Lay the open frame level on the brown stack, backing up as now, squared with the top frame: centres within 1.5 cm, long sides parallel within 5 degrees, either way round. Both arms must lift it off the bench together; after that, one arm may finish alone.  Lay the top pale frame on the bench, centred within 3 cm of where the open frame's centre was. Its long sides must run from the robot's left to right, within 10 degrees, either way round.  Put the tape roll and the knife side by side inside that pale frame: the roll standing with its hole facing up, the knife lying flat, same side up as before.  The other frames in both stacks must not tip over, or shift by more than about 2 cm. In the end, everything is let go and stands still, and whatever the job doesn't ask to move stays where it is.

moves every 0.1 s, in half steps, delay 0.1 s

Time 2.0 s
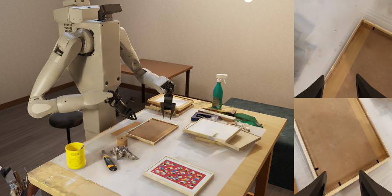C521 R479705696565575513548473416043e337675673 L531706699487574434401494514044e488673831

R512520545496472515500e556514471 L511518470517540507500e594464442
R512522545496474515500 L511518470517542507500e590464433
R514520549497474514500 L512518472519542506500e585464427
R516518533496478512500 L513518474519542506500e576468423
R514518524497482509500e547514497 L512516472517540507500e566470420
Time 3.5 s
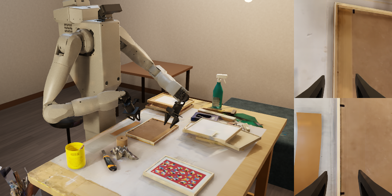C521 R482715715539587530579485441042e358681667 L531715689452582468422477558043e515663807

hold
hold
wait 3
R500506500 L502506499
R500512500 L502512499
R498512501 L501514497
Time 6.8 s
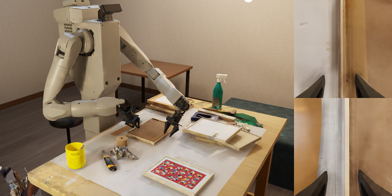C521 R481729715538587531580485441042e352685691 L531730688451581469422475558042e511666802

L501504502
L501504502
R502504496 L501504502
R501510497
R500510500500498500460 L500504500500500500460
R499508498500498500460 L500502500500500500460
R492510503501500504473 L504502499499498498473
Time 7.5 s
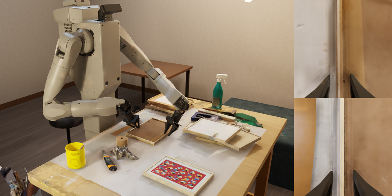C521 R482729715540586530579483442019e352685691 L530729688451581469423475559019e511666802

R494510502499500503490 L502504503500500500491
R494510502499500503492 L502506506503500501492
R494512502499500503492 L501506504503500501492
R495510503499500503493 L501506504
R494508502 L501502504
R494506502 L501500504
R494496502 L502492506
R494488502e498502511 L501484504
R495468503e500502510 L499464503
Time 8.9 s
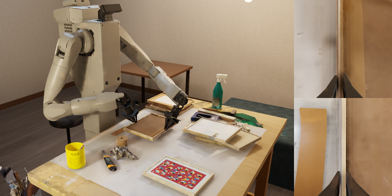C521 R480718716536588531580487441008e353686691 L528719689451582470423475558009e514664805

R506448498 L514438500
R506456501 L512448504
R506468498e507504524 L511460502
R506474498e506504533 L513466501
R507482500 L513474501
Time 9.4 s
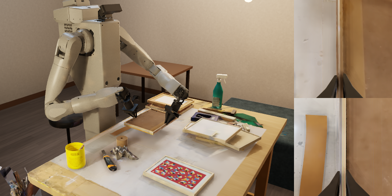C521 R480710715536588530580487442008e355687693 L528710688451582470422475558009e516662806

R504488502 L511478502
R503490501 L509482499
R503490501 L509482499
R503490501 L509482499
R502492499 L509482499
R502496499 L509484499
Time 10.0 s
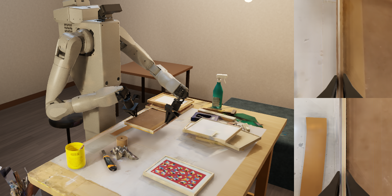C521 R480708715537588530580486441008e355687696 L529709688451582470423475558009e517661806

L507490500
L504494502
L501496502
L501496502
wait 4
R500502500500500500524
R500502500500500500524
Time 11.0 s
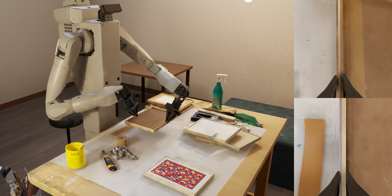C521 R481707715539587530580485441010e355687696 L529707688451582470423475558009e517661806

R499502498500500500519
L493502497
L489502495
L491502497
L492502498
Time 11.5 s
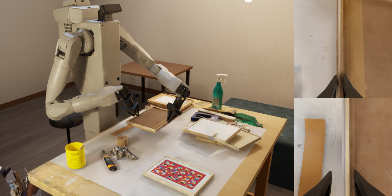C521 R481707715539587530580485442030e355687696 L531707689452582470422475557009e517660807

R500488500 L493500497
R500476500 L496502498
R497462485498496501500 L501502509498496501492
R496456466497492499500e516502474 L505502518500494500492
R495462443494488499507e513498452 L518500544500488500492
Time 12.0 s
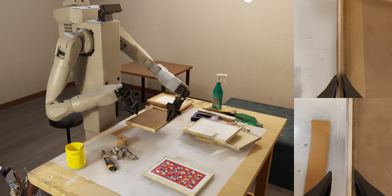C521 R479703715536588533582488444030e356687694 L531707689452582468422476557009e517660808

R489472435493484500507 L529504567502480499492
R489486456496488501500 L533504558502484499492
R494490456496490501505 L527512564504486499492
R490494458497486502505e500482427 L524504563503482501492
R486494451497484502500e497474407 L523498572501480502492
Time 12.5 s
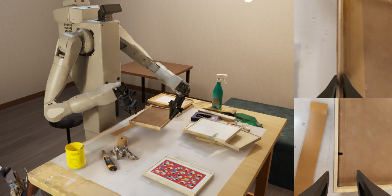C521 R476698703531589534587487453039e357685682 L536707701456582462415476547009e514660820

R492496447493492500500 L520506561503486501492
R492498450493492500506 L527512567503484498492
R489500459497486502506e498470426 L527504567502480499492
R486502451497482502500e495460409 L521500576501480502492
R492500442491488501500e497460415 L515508565506486501492
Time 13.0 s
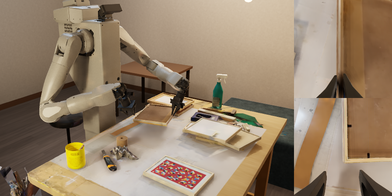C521 R472697695526589537593488465045e355680667 L541706714462581455409476534009e510658833

R495498440491492501505 L521512568504484499492
R491498452497488502505 L523504569502482499492
R488500450497486502500e492460435 L522500577501480502492
R488502457497490502500e492456432 L512510567506486501492
R490500446494490502505 L517510566504486499492
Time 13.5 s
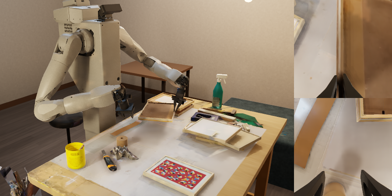C521 R470697683520591536596488475049e354672651 L547706730469581450405476520009e504654847

R489498442494490502505 L518504568502486499492e484466557
R489500445496488501500e491456448 L519500577501484502492e483458563
R490500461497492502500e494458449 L514506566504490499492
R489500449494492502500 L520506564503488498492
R490496446496490501500 L517500566500484500492
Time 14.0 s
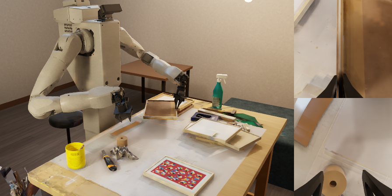C521 R466698672516592535598489485053e351662639 L552707745476582448403476507009e500647859

R487500446497488502500 L513502576501482502492
R490500458497492502500e496458459 L507512563506490501492
R492500457496492501508e495454455 L508512565504488499492
R490496446496488501508 L514500566500484500492
R488496437496488501505 L518498580500480500492e475452551
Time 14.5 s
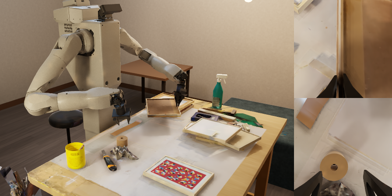C521 R463698662512593535599490495058e350654631 L555707758482581445403475495009e494642868

R491500455496492501500 L509510569503486501492e483454543
R490502461497490502505e498464472 L507512573504486499492e478458539
R488504455497488502505e500460468 L509508576503484501492
R488502437494488502500 L514504580503482501492
R494498449496492501500 L505506564503486501492
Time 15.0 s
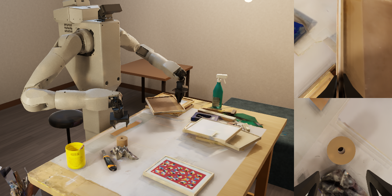C521 R460699651506594534599492506064e348647625 L559706773490581443405476482009e487635877

R492502460497490502500 L505510567503484501492
R489506456497488502500e502470479 L506510571501482502492
R488510447497486502500e500466476 L505510577499480503492
R490502451496492501500 L499514559501486502492
R495500450494492499506 L498514557501484502492
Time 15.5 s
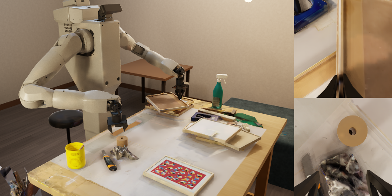C521 R456701640501595532598494516065e348641621 L562706790499582443408476468009e478633882

R490508454497488502506 L504506563500480500492
R488512450497488502500 L511502575500476500492
R493508461497492502500e503478486 L503510557501484502492
R490508461497492502500e503476483 L495512557499484503492
R490508451496488501500 L501506565501480502492e443530495
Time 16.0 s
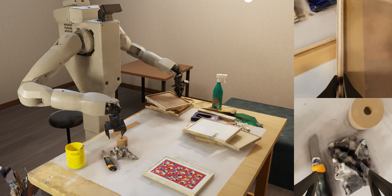C521 R453704631496595530597496526070e348637619 L564707804508582443414476454009e467635884

R492510440494488499500 L510500578500474500492e436536491
R494510460497492499500 L503506554500482500492
R492512464498494501500 L498508553498482501492
R490516461497490502500 L500504563500478500492
R489516456497490502500e508486490 L508498572502474499492e448532485
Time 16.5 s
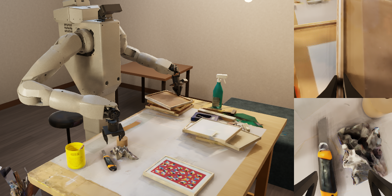C521 R451706621493596528594496534070e349635617 L564708818517582445424475440009e455640883

R493516459496492501500e508484487 L501508565501478502492e453534481
R497508461496492501500 L496510547498482501492
R499504464497494499500 L499502537497486499492
R501504477497496499500 L505494528499490498492
R497506482 L507496524502492499492
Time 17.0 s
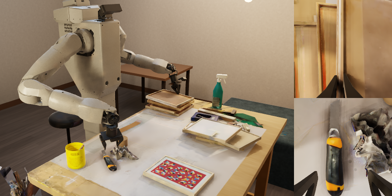C521 R449710612490596526591498541070e350633616 L564709832526582448435475428009e445646880

R498506487498496501500 L503500522502494499492e489516488
R497506485e506488491 L502500520500494500492e489518488
R501506487499496498500e506486491 L504498519500492500492
R503500483 L503500515
R504494481 L507496510
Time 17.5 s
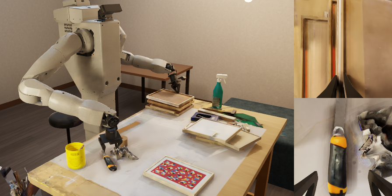C521 R447712611488596526590499544070e350632615 L564709836528582450439475425009e443648879

R500498486498498501500 L508494512499498498492
R499502488 L507494514499496498492e496512491
R503502491 L505494511e496512491
R502500496 L505494504
hold
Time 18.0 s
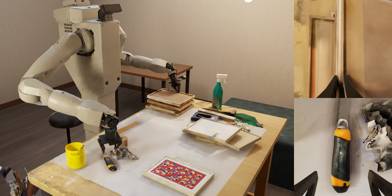C521 R447712607489596525590499545070e351631614 L565709839530582451440476423009e442650878

hold
L503498498
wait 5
L501504502
L500510500
L498512501
L500512500
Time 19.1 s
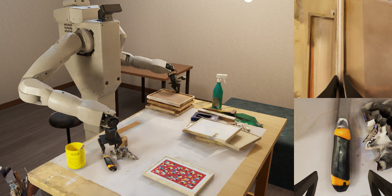C521 R447712607489596525589499545070e351631614 L565710839529582450441475423009e442650877

L501512502
L501510502
L500512500e496514488
L501514502e495516486
L502510499
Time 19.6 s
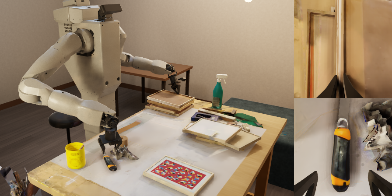C521 R447712607489596525589499545070e351631614 L565712839529582451440476424009e442651876

L496516501
L497518502
L497518502
L498518504
L497522507
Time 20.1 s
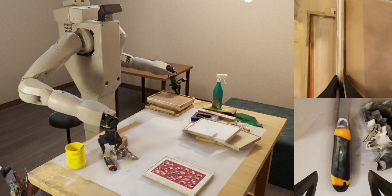C521 R447712607489596525589499545070e351631614 L566713838530581450440475424009e443653875

L496522505
L500500500500500500492
L500500500
L498504501
L495508503
L495508503500498500521
L495510503500498500521
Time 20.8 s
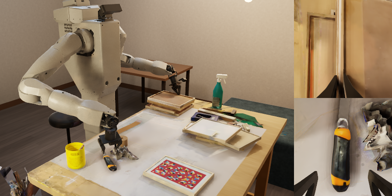C521 R447712607489596525589499545070e351631614 L566713838530581449440475424011e443653875

L496508505501500502517
L499508506
L499504503
L498504504
L499504503
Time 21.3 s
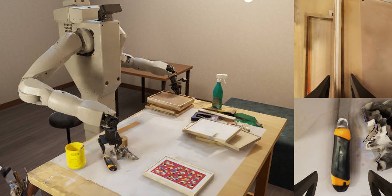C521 R447712607489596525589499545070e351631614 L566713837530580448440473425029e443653875

L499490503
L500478500
L507460483498498497500
L517444464495498493500
L529454426492498488500
L539472402490496485500
L543486386483496483500
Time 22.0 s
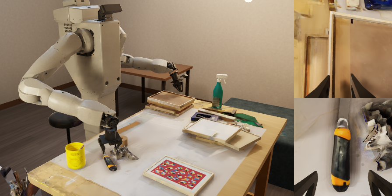C521 R447712607489596525589499545070e351631614 L571704830535577447439477424029e444656872

L544490384482496481500
L549490391485496481505e527546447
L549490391487496485505e533538453
L546490391492500491500
L551486394498502494500
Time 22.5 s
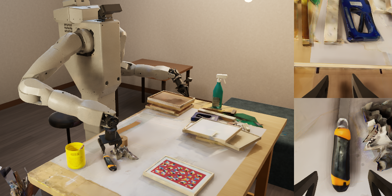C521 R447712607489596525589499545070e351631614 L580704801545566440438475426033e450668859

L555484394
L554488395
L551492394e573512457
L549490395e572508460
L547490395500504500505
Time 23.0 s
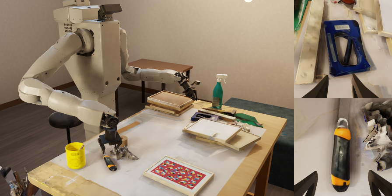C521 R447712607489596525589499545070e351631614 L591703774547564439437476426033e465675845

L557488403502502496505
L560484398
L555486394499500498500
L546494388498502501500e572498436
L548496389e573492437
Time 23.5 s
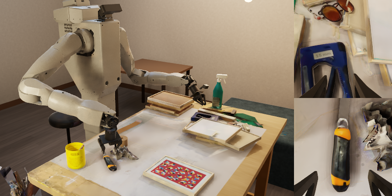C521 R447712607489596525589499545070e351631614 L603703749546565440435478427037e481677831

L549492395506504505500
L561486405513504508500
L560486393515506511500e603466410
L562490379515506514500e612452401
L555496375516508516500e619436408
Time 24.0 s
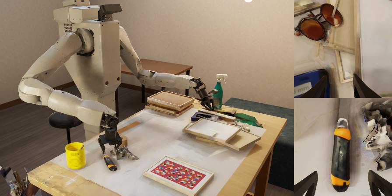C521 R447712607489596525589499545070e351631614 L612704727540571442434479428037e498673816

L558496377517506517500e627418413
L558492390517506515500e625410424
L558488401516504513500e616408425
L556484430514502510500e597418440
L553482454512500506500e579428453
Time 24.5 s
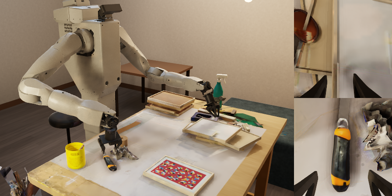C521 R447712607489596525589499545070e351631614 L616707706530578446432477430037e513664803

L542482473509500503500e554448470
L530482491e530470484
L518486505
L506500513
L501508512
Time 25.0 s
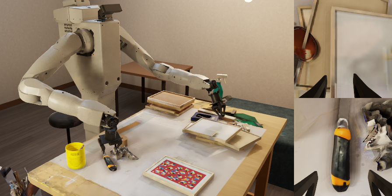C521 R447712607489596525589499545070e351631614 L622703700529581449432479430037e522656797

L498508508
L499504506
L501502504
hold
hold
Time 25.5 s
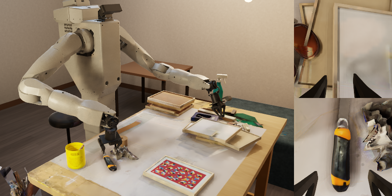C521 R447712607489596525589499545070e351631614 L622704701528581449432480429037e522656798

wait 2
L499506498
L499510498
L499512496
L498514494e508490509
L497512492e512486511
L503506498
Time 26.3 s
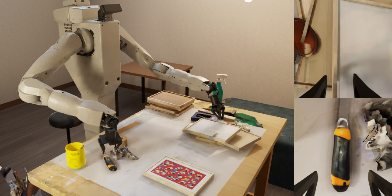C521 R447712607489596525589499545070e351631614 L620709701526582450432479429037e523656798

L515496504
L512500499
L504504495e510486508
L501508494e513484508
L505506497
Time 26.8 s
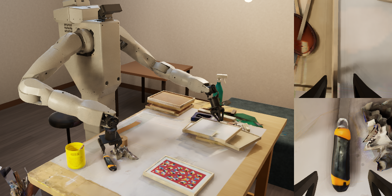C521 R447712607489596525589499545070e351631614 L620712701527583450432479429037e524654799

L513498501
L509502499
L503508498
L502508496e512486506
L500510493e512484506
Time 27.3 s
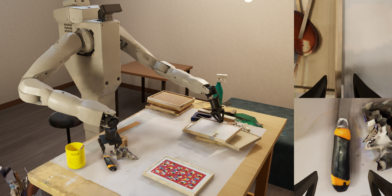C521 R447712607489596525589499545070e351631614 L621715702528582451433480429037e525653800

L507504495
L507502500
L502510499
L501514497
L502514499e507490500
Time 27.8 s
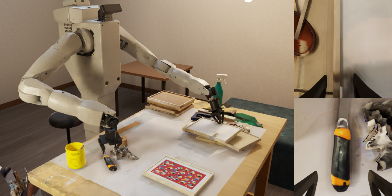C521 R447712607489596525589499545070e351631614 L621716701527582449433478429037e527651800

L500500500500500500500
L500500500
hold
L499506498
L500506500
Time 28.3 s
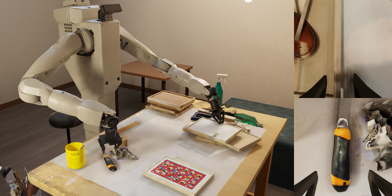C521 R447712607489596525589499545070e351631614 L622716701527581448433478430037e528650800

L500506500
L499506503
L499506503
L499508503
L499508503502500499463
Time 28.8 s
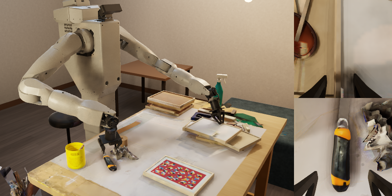C521 R447712607489596525589499545070e351631614 L622716701528581448433478430037e528649800

L499506503502500499463
L502506506503498501477
L492510503501500502490
L491510501501500502492
L491510501501500502492
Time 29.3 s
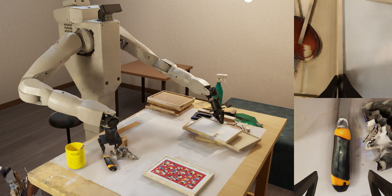C521 R447712607489596525589499545070e351631614 L623715701529580448432479429008e528649800

L491510501501500502492
L491506501
L491502501
L491492501e509486513
L493482500e511482516
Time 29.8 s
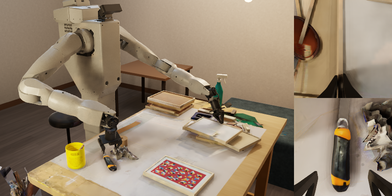C521 R447712607489596525589499545070e351631614 L623715701531581449433480428008e528649801

L493468497
L495456496
L499450496
L503448491494502502493
L506454488493500500493e518474512
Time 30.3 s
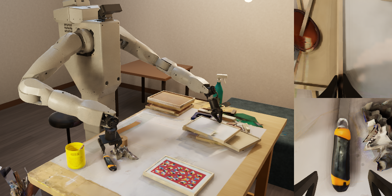C521 R447712607489596525589499545070e351631614 L620714703528583453433482428008e529647804

L509454484492500498493e520470511
L516450484492502498493
L515454483492502498493
L512460482492500498493
L511462480491500497493
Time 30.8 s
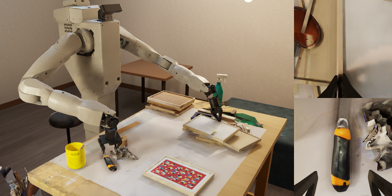C521 R447712607489596525589499545070e351631614 L620713704527585454433482428008e531645805

L511462480491500497493
L511462480489502498493
L507466483492502498493
L508474487
L505484494
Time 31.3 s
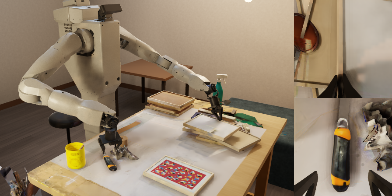C521 R447712607489596525589499545070e351631614 L620710702527583451433480429008e531644806

L501496497
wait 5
L496502501
L492500498500504500493
L479498498500512500493
L469496497500518500493
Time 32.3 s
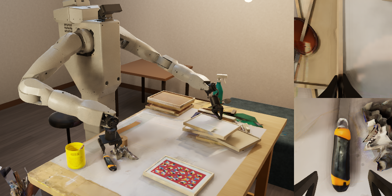C521 R447712607489596525589499545070e351631614 L619709701527582450431480430008e532643806

L461490496500526500493e515468529
L455486495499530498493e519460531
L454474493499532496493
L454470490498534497493
L442480487499536498493
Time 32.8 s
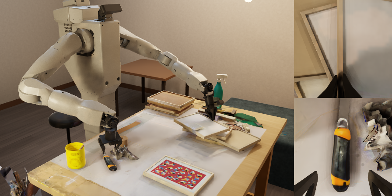C521 R447712607489596525589499545070e351631614 L606709700512582445416479450008e534638813

L434490485501536497493
L429494486501536497493
L429496486499536498493
L460492488499522498493
L462492490499520498493
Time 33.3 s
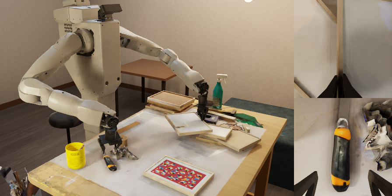C521 R447712607489596525589499545070e351631614 L588708697495582443404479479008e536633816

L449496489499526498493e510480500
L450498491500522500493e510482500
L450496488500520500493
L445496487499522498493
L449496489500520500493
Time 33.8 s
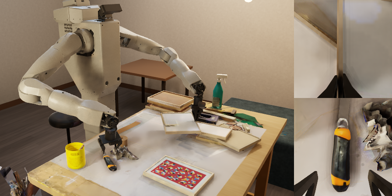C521 R447712607489596525589499545070e351631614 L577709695484582445402480498008e537631817

L441504492500520500493
L438506492501522497493
L442504494500520500493
L439506489501522502493
L438508487500524500493
